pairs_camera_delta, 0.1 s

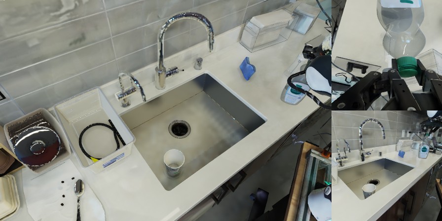R 553 -183 785, 27 4 96, -90 -35 27, 29. Camera 931, 0 -62 -78

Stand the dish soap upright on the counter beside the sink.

position x=-39 y=+15 z=-22 rotation rx=+0.4 ry=-4.3 rz=-6.3 grip=-29
